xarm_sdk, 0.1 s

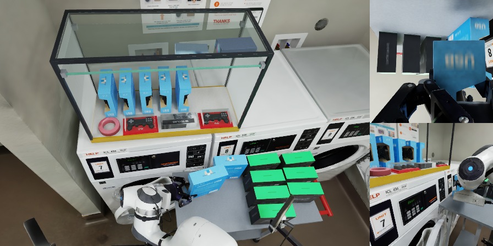R 375 -140 -39, 23 -87 -44, 96 26 -1, 55. Camera 4 -12 1028, 58 -8 -81, -5 -100 7
arm.set_servo_cartesian([374.7, -140.2, -39.1, -179.0, 63.8, 106.2])
arm.set_gripper_position(528)

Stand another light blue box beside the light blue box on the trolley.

arm.set_servo_cartesian([379.5, -173.5, -57.2, -180.0, 64.6, 100.7])
arm.set_gripper_position(142)
